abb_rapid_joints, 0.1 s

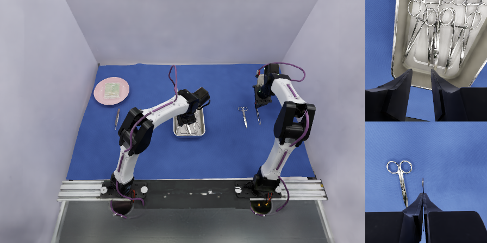R joints -7 114 92 -49 -2 -7, 417 -353 76, 32 0 -95, 1 -100 1, 2. L joints -46 117 98 -62 -20 -61, 307 30 77, 34 14 -93, 28 -96 -4, 32. Camera -176 54 952, 49 -2 -87, 0 -100 2
T_ROB_R: MoveAbsJ [-6.7,113.5,91.6,-49.4,-1.6,-7.1], vmax, fine, tool0;
T_ROB_R: g_MoveTo 2.1;
T_ROB_L: MoveAbsJ [-46.3,117.3,97.8,-61.9,-19.9,-60.7], vmax, fine, tool0;
T_ROB_L: g_MoveTo 32.2;

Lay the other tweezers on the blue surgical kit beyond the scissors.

T_ROB_R: MoveAbsJ [-9.1,115.1,93.0,-48.4,-3.3,-10.4], vmax, fine, tool0;
T_ROB_R: g_MoveTo 0.0;
T_ROB_L: MoveAbsJ [-46.5,116.8,98.6,-61.8,-21.0,-62.2], vmax, fine, tool0;
T_ROB_L: g_MoveTo 31.7;
